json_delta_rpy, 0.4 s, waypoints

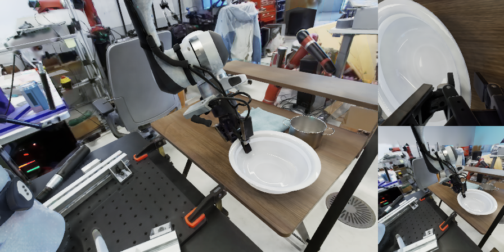R 515 -44 45, -1 -54 -84, 0 84 -54, 31. Camera 182 -333 427, 42 72 -55, 81 -57 -14

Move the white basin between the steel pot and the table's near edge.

{"arm": {"position": {"x": 1.7, "y": -1.5, "z": 2.7}, "grip": 0.74}}
